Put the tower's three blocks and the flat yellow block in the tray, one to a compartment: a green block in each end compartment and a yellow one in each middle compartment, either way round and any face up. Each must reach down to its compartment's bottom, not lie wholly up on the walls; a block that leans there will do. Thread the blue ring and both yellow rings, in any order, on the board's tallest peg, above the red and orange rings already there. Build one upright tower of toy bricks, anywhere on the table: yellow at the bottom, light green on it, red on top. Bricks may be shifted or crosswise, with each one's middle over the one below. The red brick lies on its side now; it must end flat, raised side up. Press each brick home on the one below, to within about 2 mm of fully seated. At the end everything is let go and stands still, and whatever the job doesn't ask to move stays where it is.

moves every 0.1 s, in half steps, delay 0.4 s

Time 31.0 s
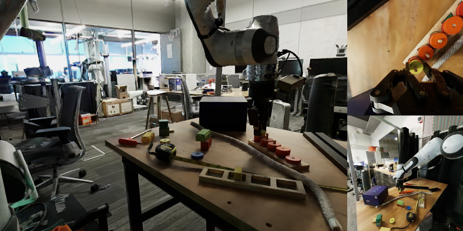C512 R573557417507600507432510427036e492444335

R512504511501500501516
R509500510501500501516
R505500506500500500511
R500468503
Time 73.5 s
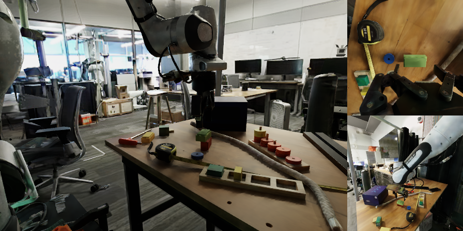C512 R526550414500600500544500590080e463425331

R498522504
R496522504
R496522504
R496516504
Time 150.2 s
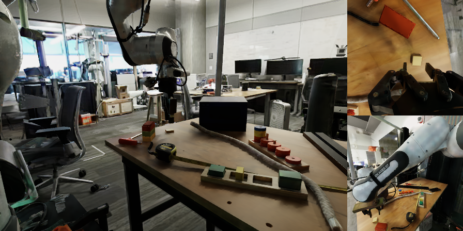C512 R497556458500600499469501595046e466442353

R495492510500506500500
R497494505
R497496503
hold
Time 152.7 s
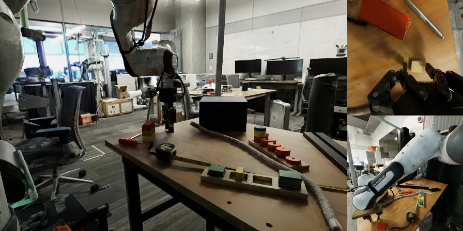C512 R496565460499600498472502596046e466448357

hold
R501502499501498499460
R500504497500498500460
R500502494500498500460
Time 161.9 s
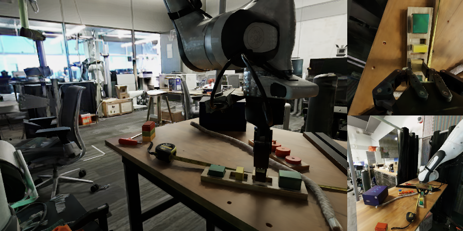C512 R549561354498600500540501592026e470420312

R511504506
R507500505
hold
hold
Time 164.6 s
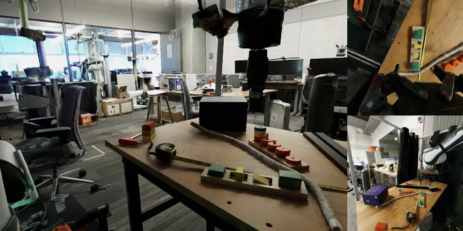C512 R542525349498600500536500593080e447414292

hold
hold
R501502501
R501502501
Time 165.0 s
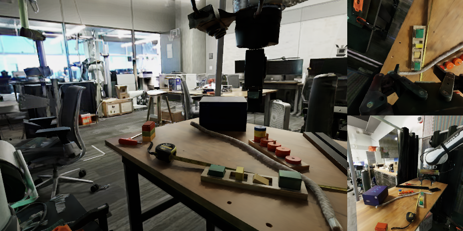C512 R541524348500600500539500592080e446414290

R501502501
R501502501
R501502501
R501502501
R501502501
R501502501
R501502501
R501502501
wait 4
R503498503
R503498503
hold
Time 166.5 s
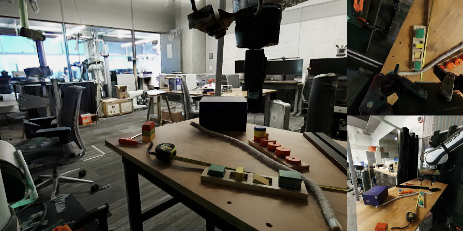C512 R541525347500600500539500592080e446414290

hold
hold
hold
hold
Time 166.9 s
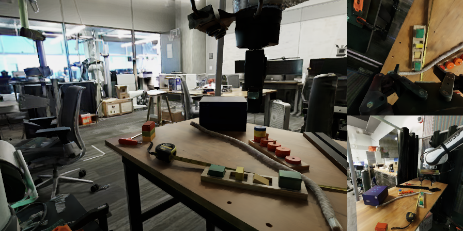C512 R541525348500600500539500592080e446414290

hold
hold
hold
hold
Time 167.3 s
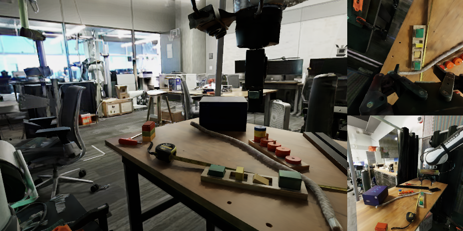C512 R542524348500600500539500592080e446414290

hold
hold
hold
hold
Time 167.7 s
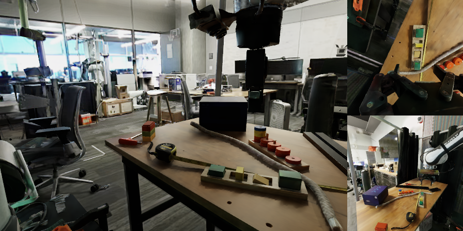C512 R542525348500600500539500592080e446414290

done
